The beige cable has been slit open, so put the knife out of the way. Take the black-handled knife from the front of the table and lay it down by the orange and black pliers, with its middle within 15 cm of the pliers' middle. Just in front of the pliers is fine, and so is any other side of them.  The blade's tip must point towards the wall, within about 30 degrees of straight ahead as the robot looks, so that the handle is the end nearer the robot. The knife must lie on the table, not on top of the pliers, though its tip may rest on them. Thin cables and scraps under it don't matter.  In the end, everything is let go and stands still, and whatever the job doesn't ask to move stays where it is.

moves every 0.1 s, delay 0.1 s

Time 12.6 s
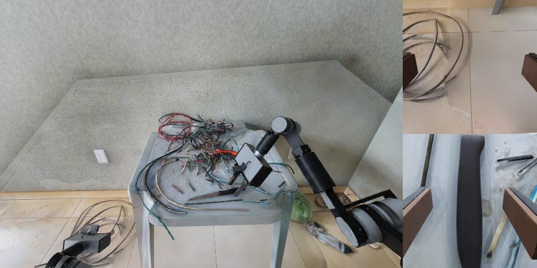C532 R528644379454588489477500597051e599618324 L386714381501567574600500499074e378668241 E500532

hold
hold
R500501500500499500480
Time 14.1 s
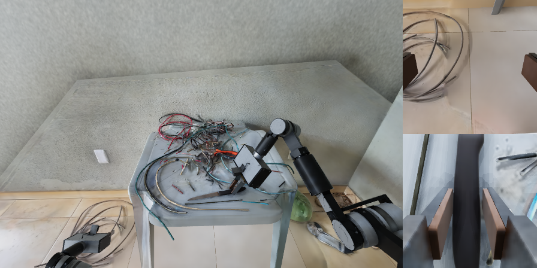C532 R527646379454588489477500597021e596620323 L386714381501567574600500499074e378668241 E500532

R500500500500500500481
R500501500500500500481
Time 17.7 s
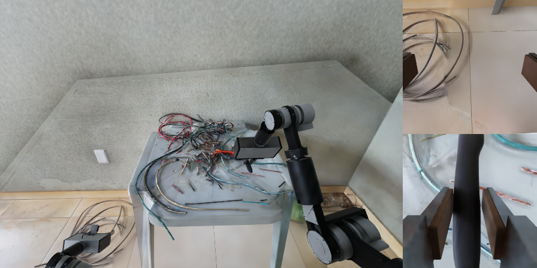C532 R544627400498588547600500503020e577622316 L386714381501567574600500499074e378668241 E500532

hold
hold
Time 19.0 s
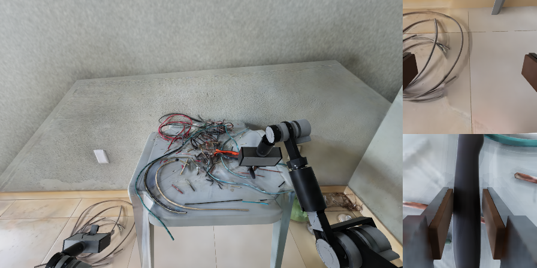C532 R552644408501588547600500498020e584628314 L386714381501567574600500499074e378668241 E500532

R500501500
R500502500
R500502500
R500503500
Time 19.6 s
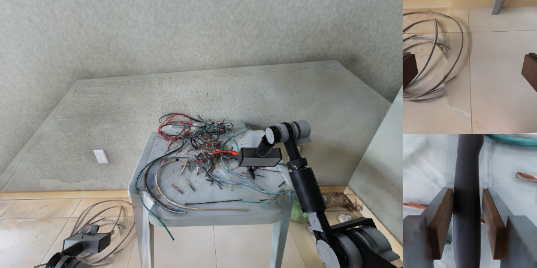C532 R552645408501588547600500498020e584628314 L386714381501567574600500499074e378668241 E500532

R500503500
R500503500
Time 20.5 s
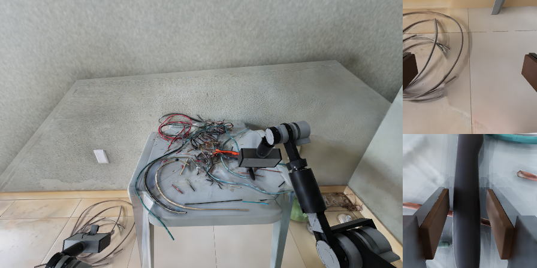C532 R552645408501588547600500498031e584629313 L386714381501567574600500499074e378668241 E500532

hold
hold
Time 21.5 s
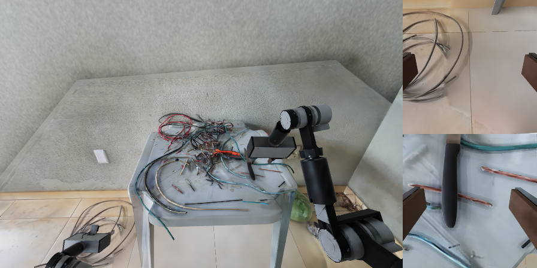C532 R559627400501589546600500498062e586623318 L386714381501567574600500499074e378668241 E500532

R521478487501500500510
R512489493
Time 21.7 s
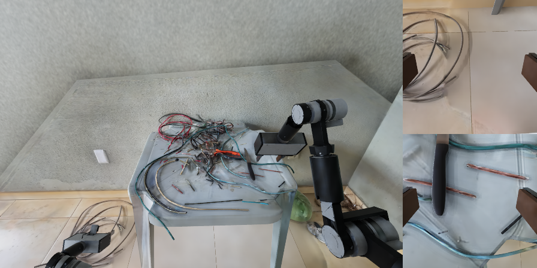C532 R564621397501588547600500498072e589622319 L386714381501567574600500499074e378668241 E500532

R503497499
hold
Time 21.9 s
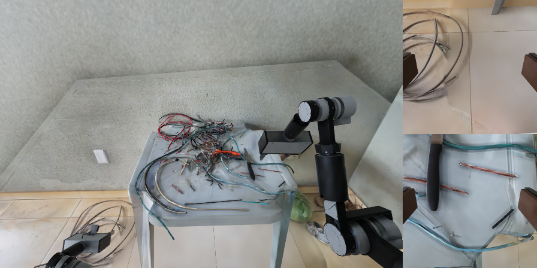C532 R566619396501588547600500498074e590622320 L386714381501567574600500499074e378668241 E500532

hold
hold
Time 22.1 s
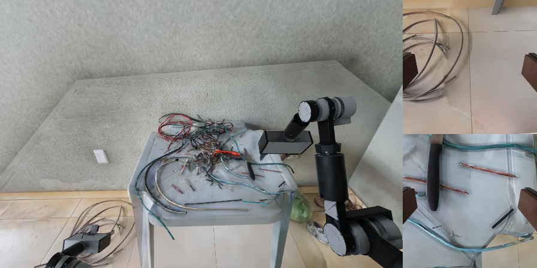C532 R566619396501588547600500498074e590622320 L386714381501567574600500499074e378668241 E500532

hold
hold
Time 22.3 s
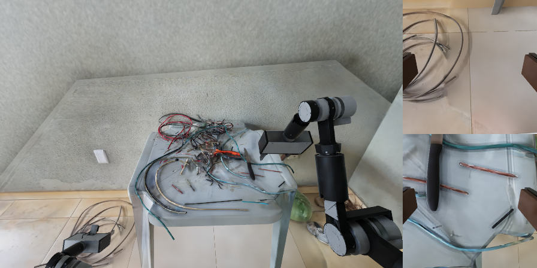C532 R566619396501588547600500498074e590622320 L386714381501567574600500499074e378668241 E500532

hold
hold
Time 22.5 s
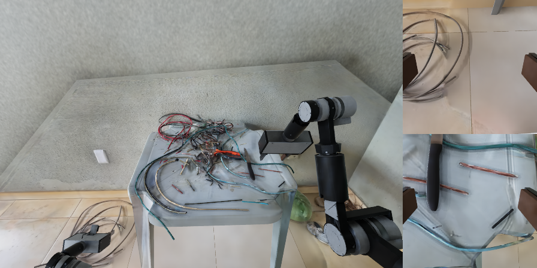C532 R566619396501588547600500498074e590622320 L386714381501567574600500499074e378668241 E500532

hold
hold
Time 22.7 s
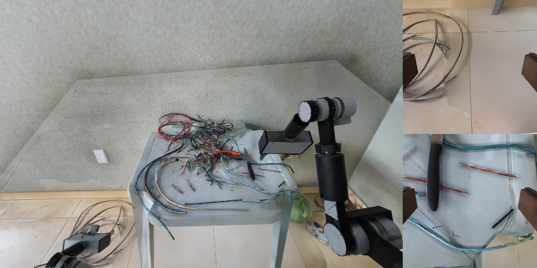C532 R566619396501588547600500498074e590622320 L386714381501567574600500499074e378668241 E500532

hold
hold
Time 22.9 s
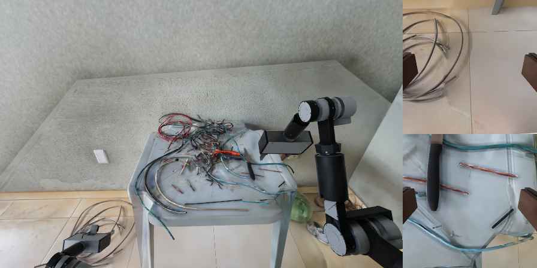C532 R566619396501588547600500498074e590622320 L386714381501567574600500499074e378668241 E500532

hold
hold
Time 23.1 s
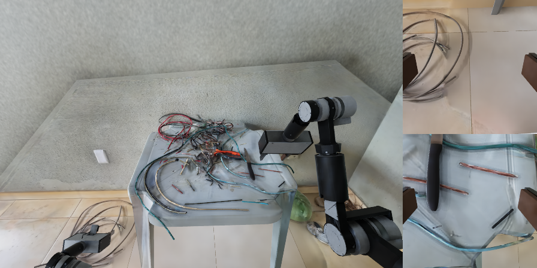C532 R566619396501588547600500498074e590622320 L386714381501567574600500499074e378668241 E500532

done
